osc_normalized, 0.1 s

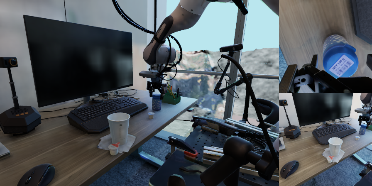R 644 -206 75, 0 1 -100, 99 -17 0, 88. Camera 120 610 340, 61 -76 -23, -78 -63 0

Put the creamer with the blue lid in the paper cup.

[-0.012, 0.003, 0.067, 0.000, 0.000, 0.000, -1.00]
